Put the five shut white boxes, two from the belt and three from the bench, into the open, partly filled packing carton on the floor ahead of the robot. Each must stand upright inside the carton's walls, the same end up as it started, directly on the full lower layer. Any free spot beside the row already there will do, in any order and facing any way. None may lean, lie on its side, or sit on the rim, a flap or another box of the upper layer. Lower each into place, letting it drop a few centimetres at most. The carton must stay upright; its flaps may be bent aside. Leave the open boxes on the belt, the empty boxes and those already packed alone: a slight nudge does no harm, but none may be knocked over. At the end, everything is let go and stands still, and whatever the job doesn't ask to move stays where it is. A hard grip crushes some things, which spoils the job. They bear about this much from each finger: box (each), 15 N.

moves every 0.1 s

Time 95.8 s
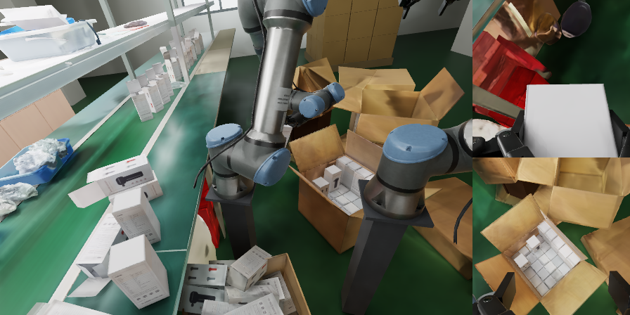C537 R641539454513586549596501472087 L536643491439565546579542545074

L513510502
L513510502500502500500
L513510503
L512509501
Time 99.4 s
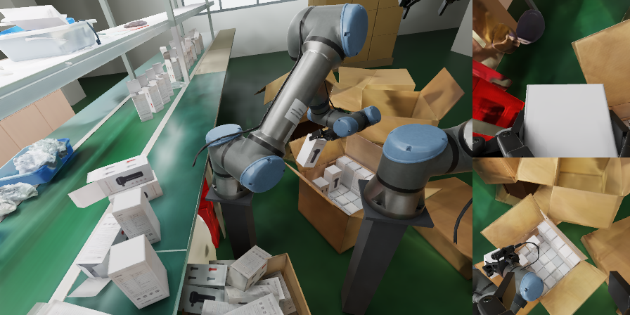C537 R641539454513586549596501472087 L582671498449565556586542529074

L513509502499502500500
L513510502
L513510501500502500500
L513510501
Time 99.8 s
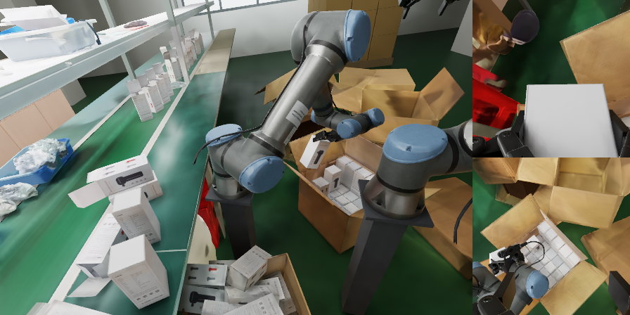C537 R641539454513586549596501472087 L587674498450565557587542527074

L512509501500502500500
L513509502
L513510501500502501500
L513510501
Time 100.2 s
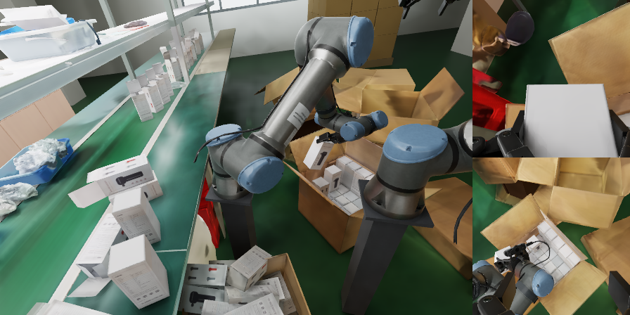C537 R641539454513586549596501472087 L592677499451565558587542526074

L507506500
L506505501
L506506501500501500500
L508508501
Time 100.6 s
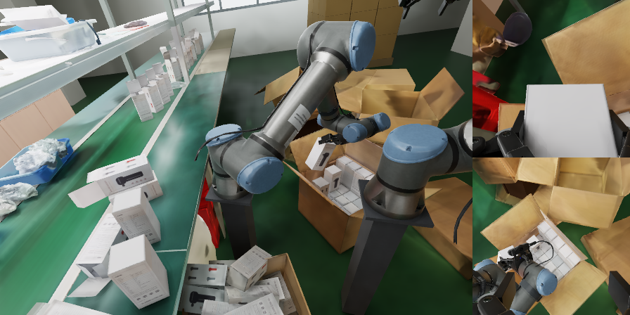C537 R641539454513586549596501472087 L595679499452565559587542525074

L508507501
L507506500
L506506500499501500500
L505505500
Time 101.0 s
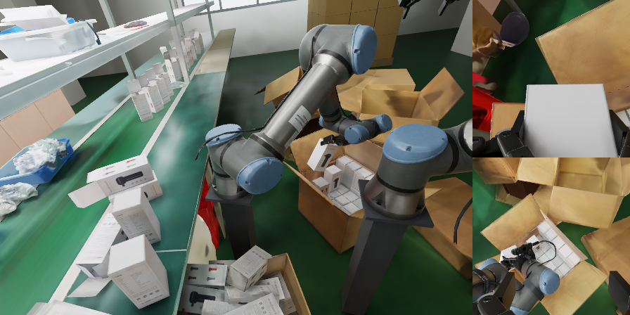C537 R641539454513586549596501472087 L598681500453565559588542524074

L505505501
L505504500
L504504500
L503504500
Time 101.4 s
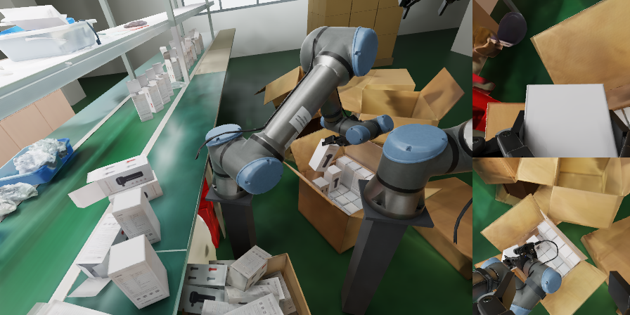C537 R641539454513586549596501472087 L600683500453565559588542524074

L502504500500501501500
L502504499
L503502500
L502502500
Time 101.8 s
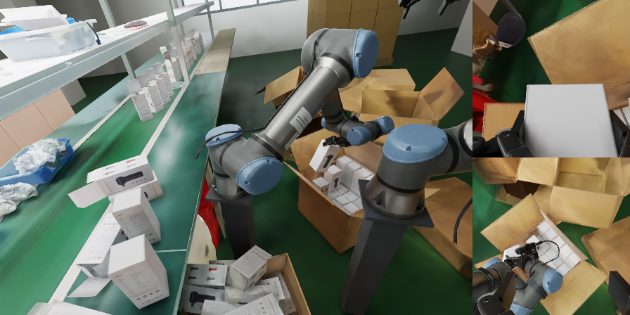C537 R641539454513586549596501472087 L601684500453565560588542523074

L502502500
L501503500
L502502500
L501502500
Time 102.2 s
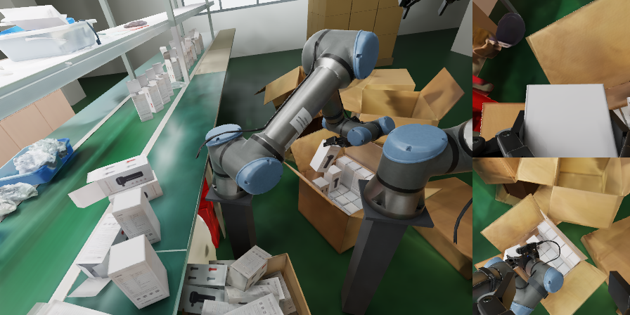C537 R641539454513586549596501472087 L602684500453565560588542523074

L501502500
L501503500
L501502500
L502502500
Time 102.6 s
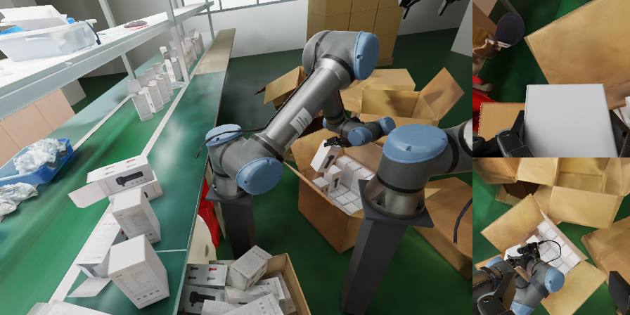C537 R641539454513586549596501472087 L602685500453565560588542523074

L501502500
L501503500
L500502499
hold
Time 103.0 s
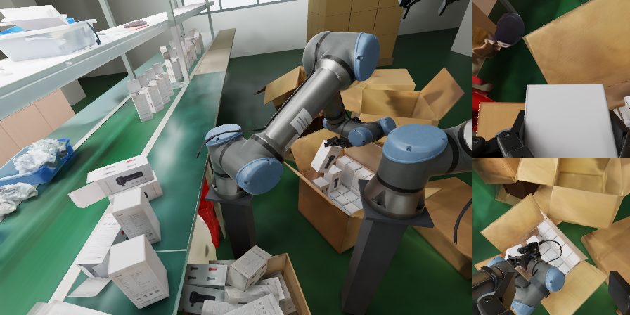C537 R641539454513586549596501472087 L603685500453565560588542523074

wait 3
L504504500500501500500
L509508501
L513511502500502499500
L513511502
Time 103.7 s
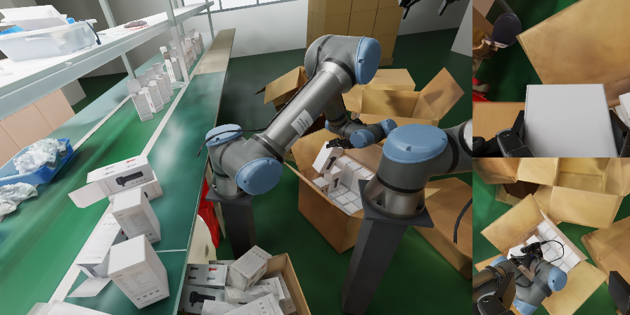C537 R641539454513586549596501472087 L606688501454565560588542522074

L512511501
L513510501500501499500
L512511501
L513511501
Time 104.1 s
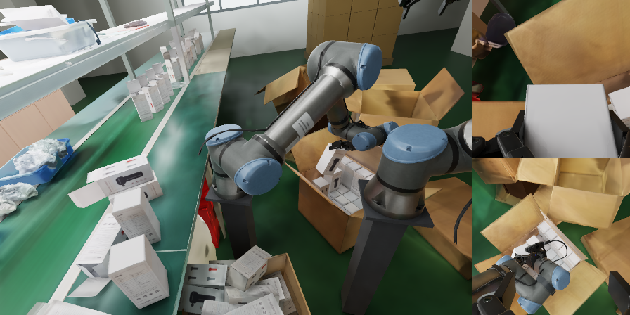C537 R641539454513586549596501472087 L611692501456566561589541521074

L512511501500501499500
L511511500
L511512500
L512512500501501499500
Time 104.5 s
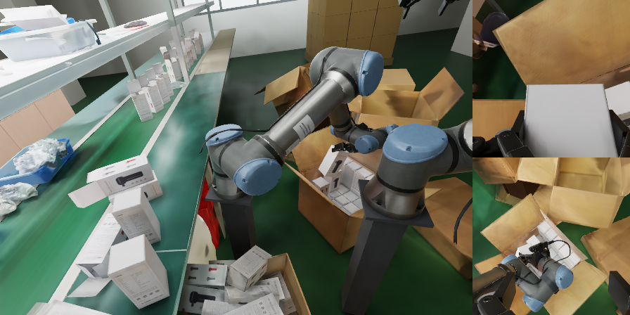C537 R641539454513586549596501472087 L615696501457566561590540520074

L512513500
L511512501
L511512501
L510511501500501499500
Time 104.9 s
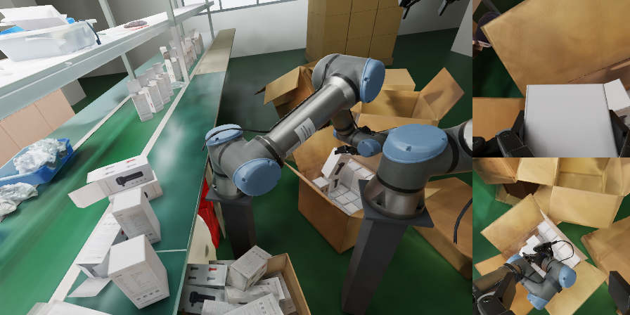C537 R641539454513586549596501472087 L619700501458566562590539520074

L511512500
L510513500
L510514500
L509514500
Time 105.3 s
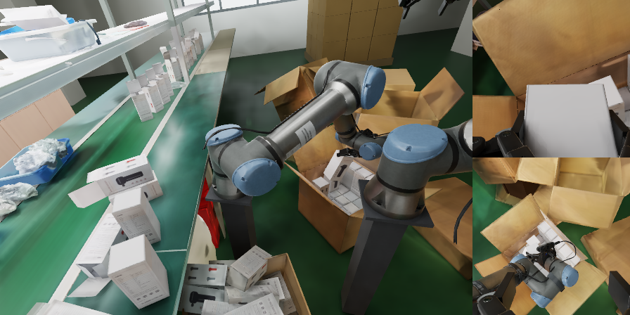C537 R641539454513586549596501472087 L623705502459566563590538519074

L510514500500501499500
L510514500
L509514500
L509513500
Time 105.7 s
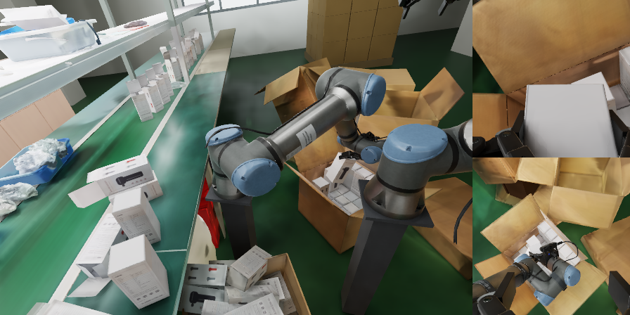C537 R641539454513586549596501472087 L626710502460566563591537518074

L508514500500500499500
L508514500
L507515500
L507515499500500499500
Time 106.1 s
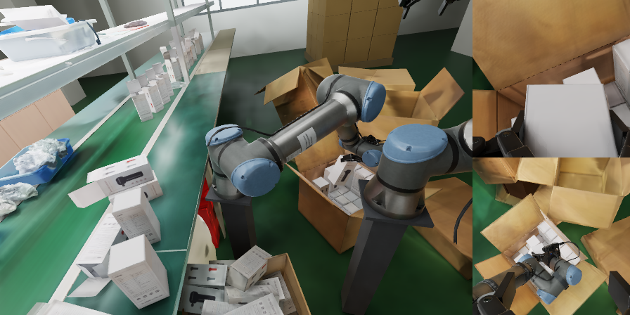C537 R641539454513586549596501472087 L629715502461567563591537518074

L507516499
L507515499
L508515500500500499500
L507515500
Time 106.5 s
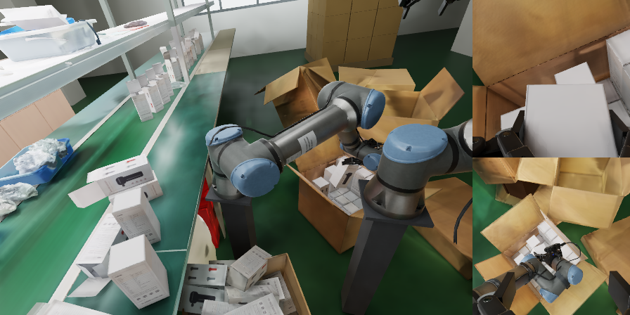C537 R641539454513586549596501472087 L632721502461567563592536518074

L506516499
L504516499
L504516499
L504516499
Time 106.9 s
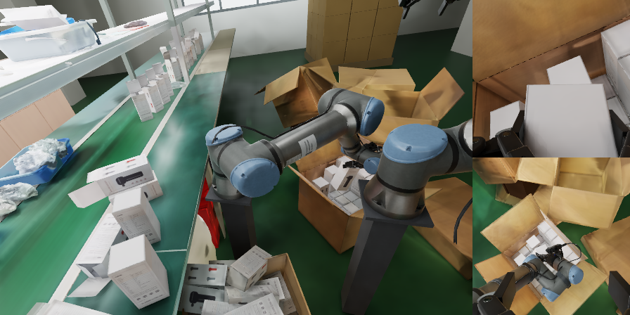C537 R641539454513586549596501472087 L633726501462567563592535518074

L504516499500500499500
L504516499
L505516499
L505516499
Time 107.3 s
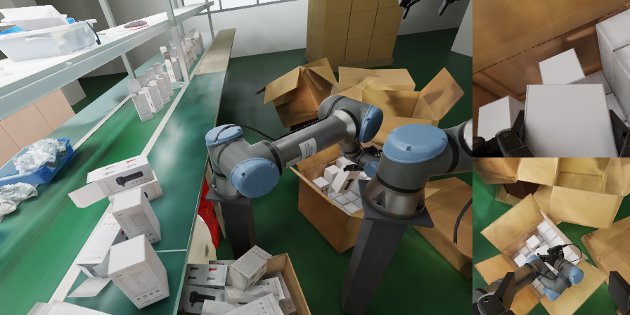C537 R641539454513586549596501472087 L635732501462568563592534518074

L503516499500499500500
L501516499
L501517499
L501517498
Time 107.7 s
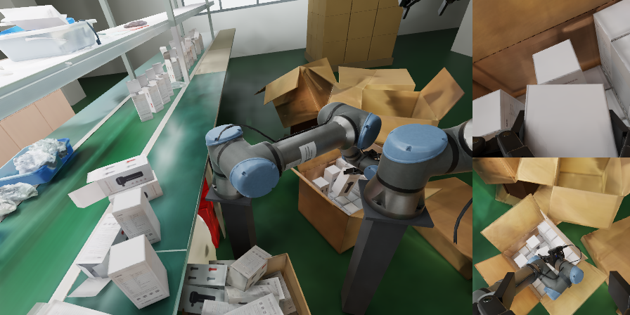C537 R641539454513586549596501472087 L636738501462567563592534519074

L502517499
L501516498
L501517499500499500500
L501516498
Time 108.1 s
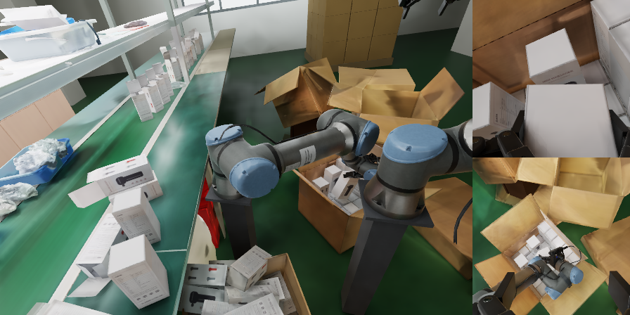C537 R641539454513586549596501472087 L636744500461567563592534520074

L499514499501499495500
L496510498502500491500
L493509499503500487500
L494506500503500486500
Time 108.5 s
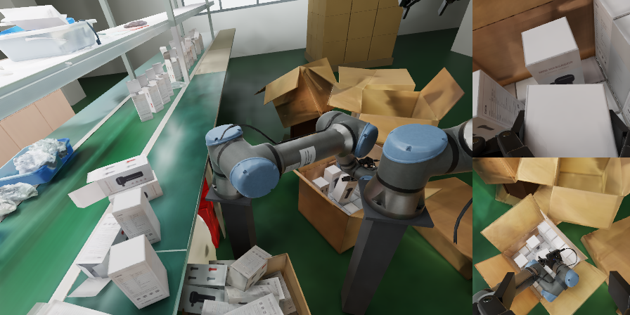C537 R641539454513586549596501472087 L634748500469570565595523521074

L494507500503500485500
L495507499503500486500
L497506500503500490500
L497506500502500493500
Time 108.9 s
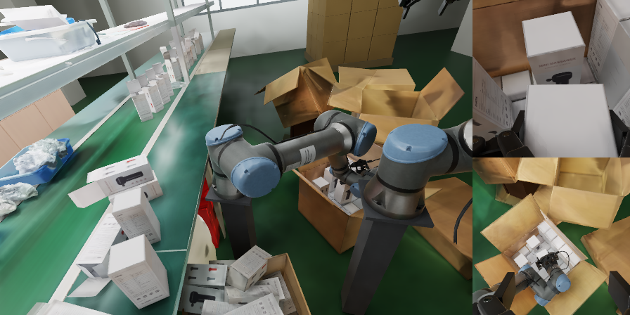C537 R641539454513586549596501472087 L633751499480571567597507521074

L497504500500500497500
L498502500
L499501500500500500513
L501499501500500500513
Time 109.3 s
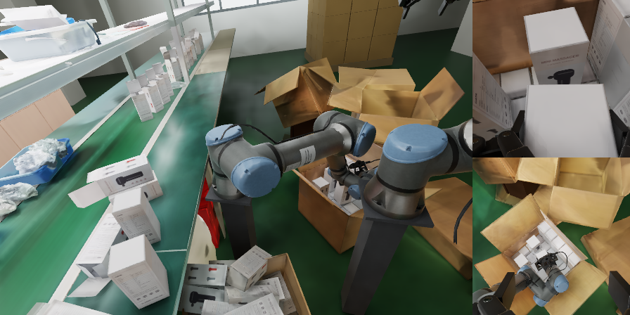C537 R641539454513586549596501472087 L632752499482572567598505521080

L501498501500500500512
hold
hold
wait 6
L500494500
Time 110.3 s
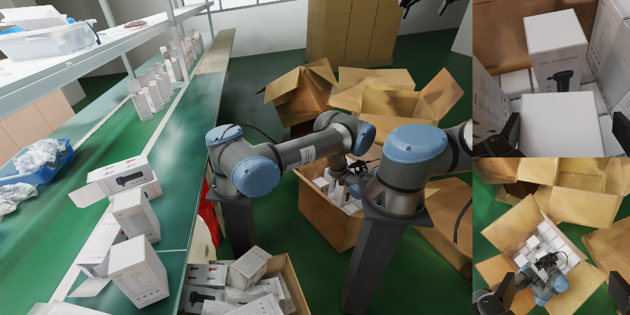C537 R641539454513586549596501472087 L632751499481572567598505521087

L500488499
L501488499
L501488499
L501488499
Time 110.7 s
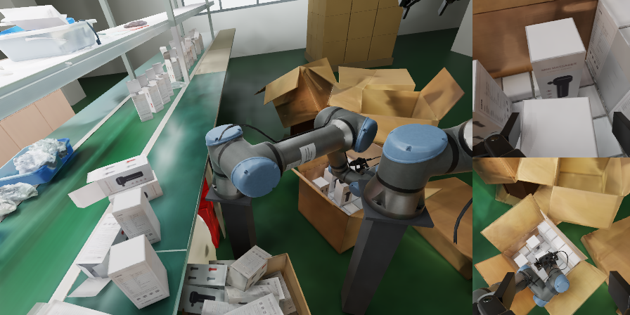C537 R641539454513586549596501472087 L632747499481572567598505521087

L500489499
L500489498
L500487498
L501489498
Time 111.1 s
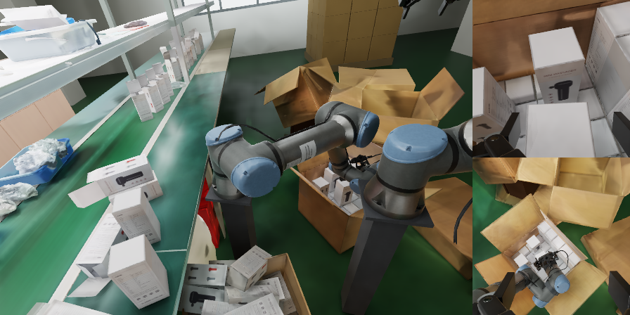C537 R641539454513586549596501472087 L632742499481572567598505521087

L501495499
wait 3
L500498499
L500491496498501501500
L499480491495501502500
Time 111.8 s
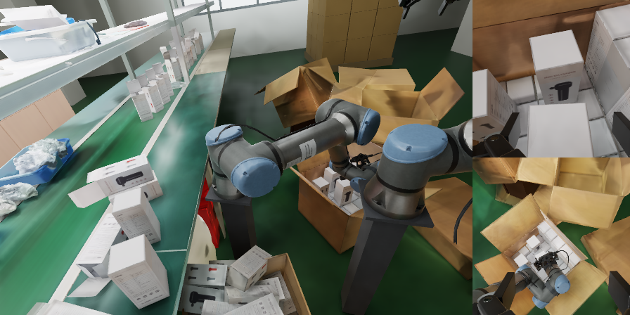C537 R641539454513586549596501472087 L632740498481573566598506521087

L498468484492502503500
L494458478489503504500
L489450471487504505500
L481442463485504507500
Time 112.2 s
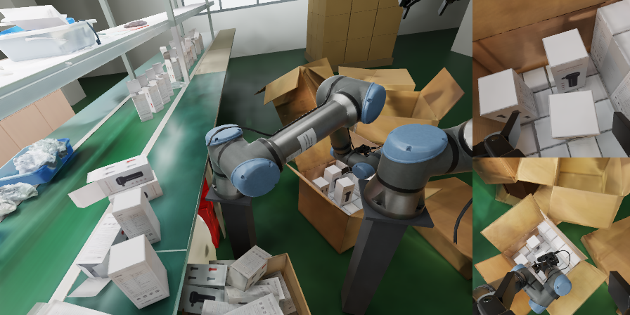C537 R641539454513586549596501472087 L629724489479580556598515516087

L471436454484504507500
L460431445482503507500
L448430437481503507500
L437429430480502507500
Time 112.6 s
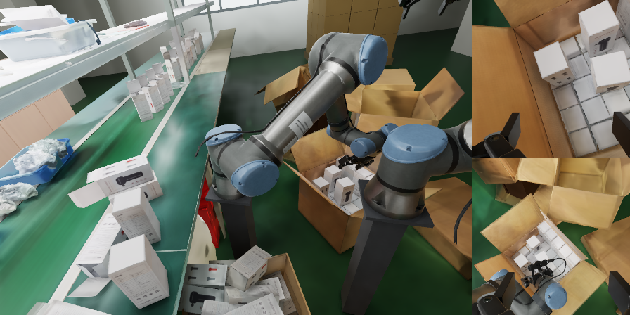C537 R641539454513586549596501472087 L613699468473589537596527507087

L427432423480502507500
L419436419480502507500
L413442417481501507500
L409448416482501507500
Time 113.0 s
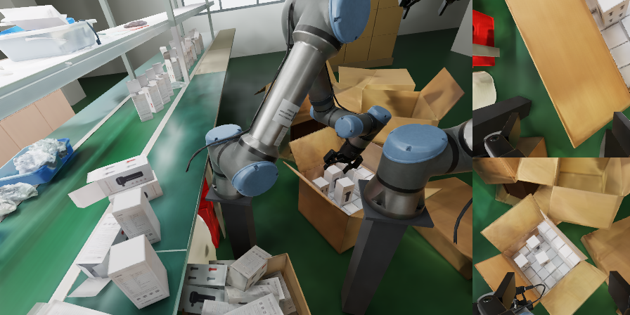C537 R641539454513586549596501472087 L582676439464592514593536497087

L409456418483500506500
L413464423484500506500
L419471430485499505500
L429478439487499505500
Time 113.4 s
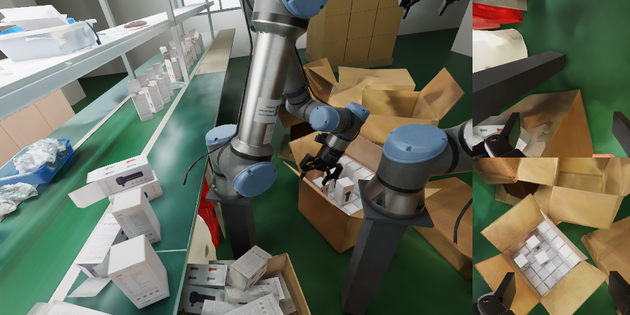C537 R641539454513586549596501472087 L550663411457590496590542490087

L441485450490499503500
L456490463493499503500
L473494477496499501500
L489498490
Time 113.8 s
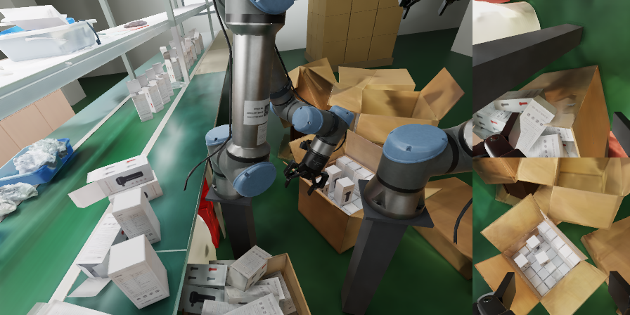C537 R641539454513586549596501472087 L535659398455588488589544487087

L498500497
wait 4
L501498499500502500500
L503493495501506498500
L505485490503512496500
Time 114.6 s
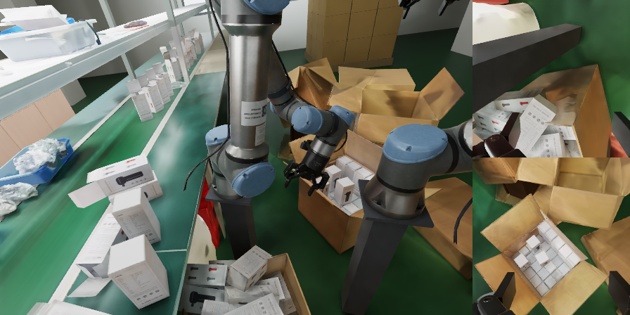C537 R641539454513586549596501472087 L535658397456589490589543484087

L507476483504518493500
L507469476505524492500
L507462469506529489500
L504457463506532487500
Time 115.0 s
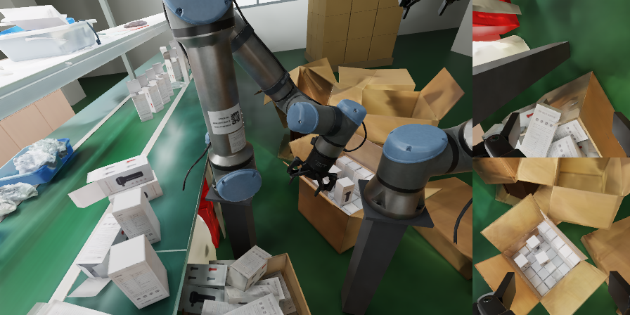C537 R641539454513586549596501472087 L538646387466594508584534459087

L498452458505534486500
L491449455504536485500
L484448454503537484500
L477448456502536484500
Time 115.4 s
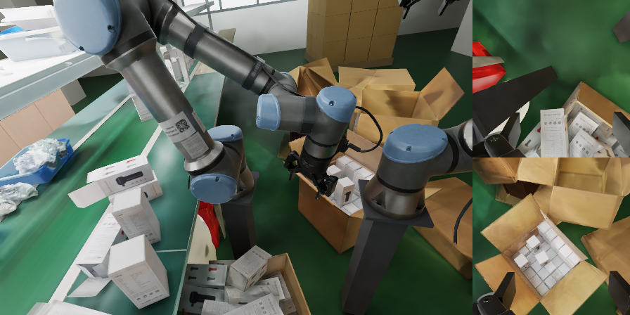C537 R641539454513586549596501472087 L534628371493597523563522426087

L471450461501534485500
L467453466500532485500
L466458472499530486500
L468464479499526488500
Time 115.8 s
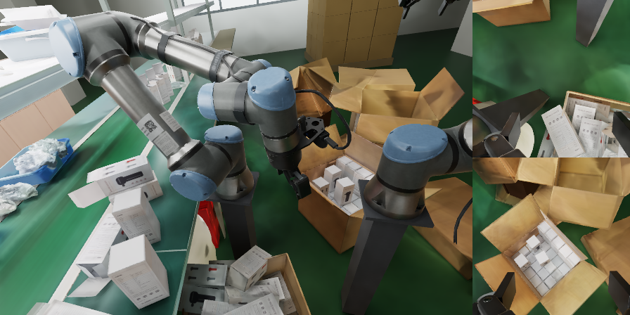C537 R641539454513586549596501472087 L522611359520596520532513406087

L472471485499521491500
L478478491499515493500
L486487495499510496500
L494494499499504498500
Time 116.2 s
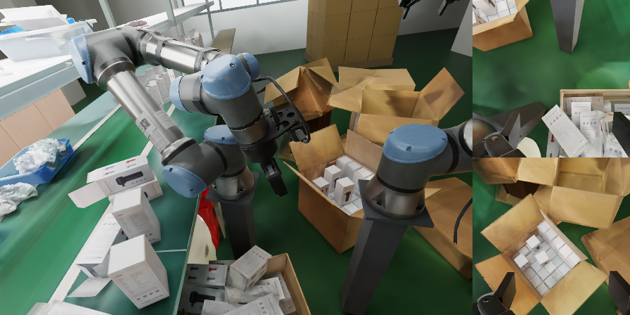C537 R641539454513586549596501472087 L514604355530594514515510402087

hold
hold
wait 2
L498500497500502500500
L493499488500507502500
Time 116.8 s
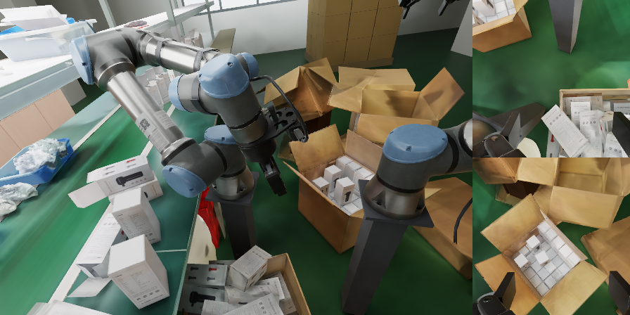C537 R641539454513586549596501472087 L514604355530594513513509401087

L484497474500515504500
L473495461500522505500
L461494453499528506500
L449495448500532508500
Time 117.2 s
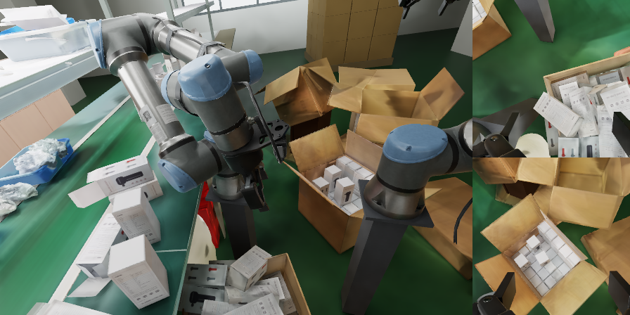C537 R641539454513586549596501472087 L502602341526596505484509402087

L436495446500535509500
L424497449502538510500
L413498455502539510500
L406499464503539509500
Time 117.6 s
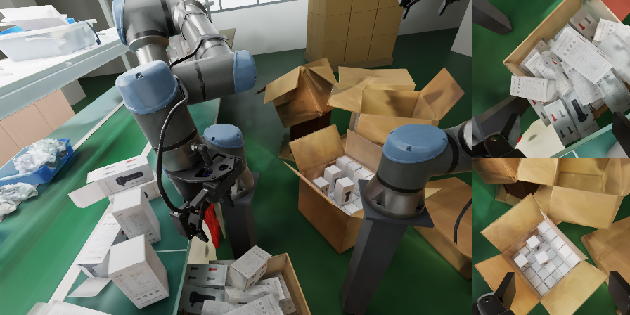C537 R641539454513586549596501472087 L474601323514599497439506421087

L403501475503537508500
L405502486503535508500
L412503496504531507500
L425503502503526506500
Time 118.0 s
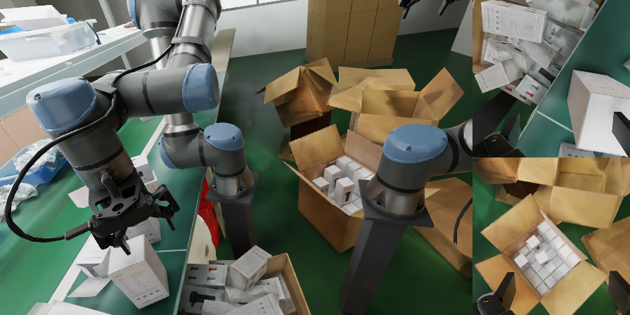C537 R641539454513586549596501472087 L440602319503600498411502454087

L443503506503519504500
L464502505501512503500
L484500502501505501500
L496500499
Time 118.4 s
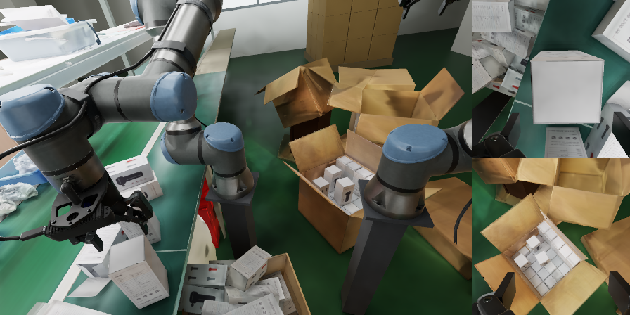C537 R641539454513586549596501472087 L427603321500600500406500467087

hold
hold
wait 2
L500504496
L501510493
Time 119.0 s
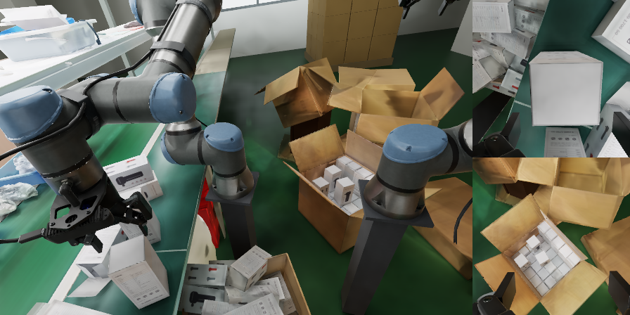C537 R641539454513586549596501472087 L427604320500600500406500467087

L501509494
L502509496
L502509497
L502512496
